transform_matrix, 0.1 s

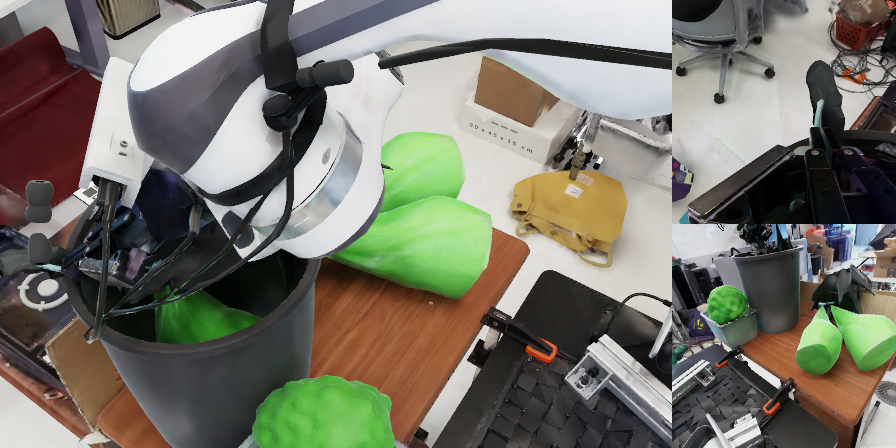R 638 287 329, 57 54 -61, 69 -72 0, 4. Camera 208 462 821, 40 -54 -74, -80 -60 0
matrix: 0.444 0.689 0.573 0.638 0.424 -0.725 0.543 0.287 0.789 0.002 -0.614 0.329; gripper: 0.004

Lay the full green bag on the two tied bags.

matrix: 0.430 0.691 0.581 0.631 0.427 -0.722 0.544 0.289 0.796 0.014 -0.605 0.360; gripper: 0.000
